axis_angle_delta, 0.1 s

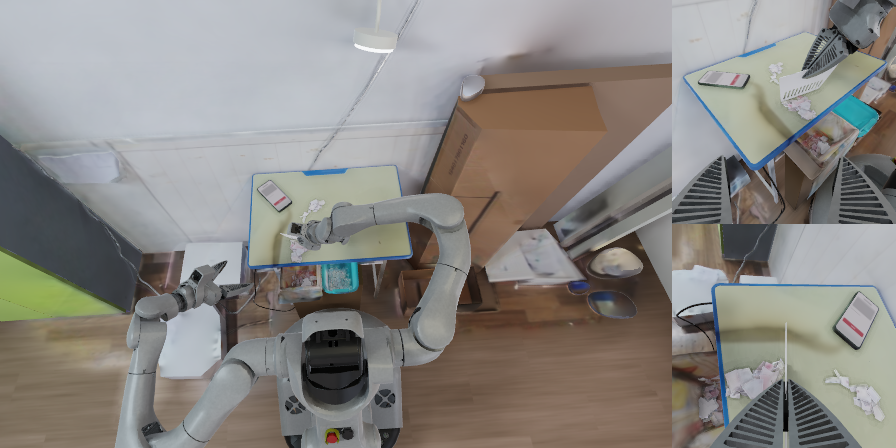R 472 110 100, 38 38 -85, 92 -23 31, 1. L 319 324 150, 55 -50 -67, -67 -74 0, 119. Camera -139 -15 1327, 47 -1 -88, -6 -100 -2

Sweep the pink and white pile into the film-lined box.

right position: -1.0 0.3 -0.3; rotation: -0.12 0.30 0.95 1.6; gripper: 0.0
left position: 0.0 0.0 0.0
